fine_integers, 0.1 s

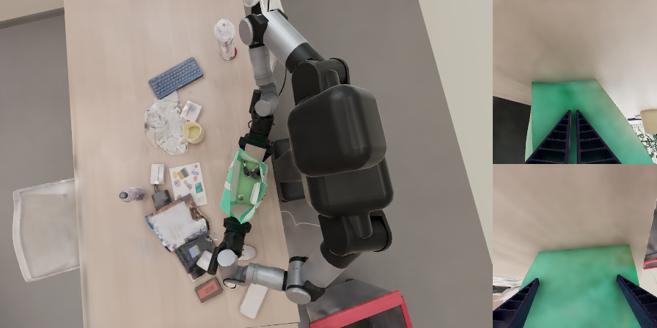R 194 -87 52, 30 58 -76, -88 47 2, 100. L 298 146 55, -26 -60 -76, 92 -40 1, 9. Camera 253 41 1094, -2 -10 -100, -98 18 0
19438,-8666,5215,-12781,21403,4981,9981,29761,14629,5500,21990,14409,-8140,923

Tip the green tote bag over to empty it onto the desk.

19890,-7997,6887,-12618,21231,5628,9862,28869,13872,6874,21787,14581,-8969,868
